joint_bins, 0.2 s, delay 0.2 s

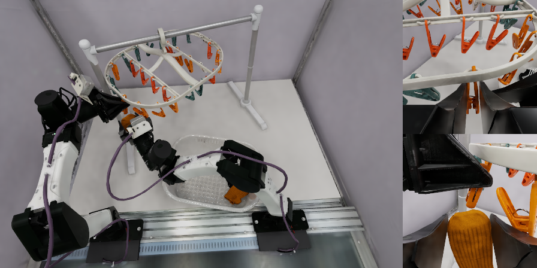R joints 71 123 83 68 35 -19, 298 213 303, 79 49 37, 53 -85 0, 52. L joints 14 67 58 8 69 1, 331 221 358, 56 -83 -1, -83 -56 -1, 15. Camera -174 -26 881, 56 -1 -83, -5 -100 -3

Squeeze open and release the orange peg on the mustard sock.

128 128 127 129 128 128 35 128 128 129 127 128 128 0
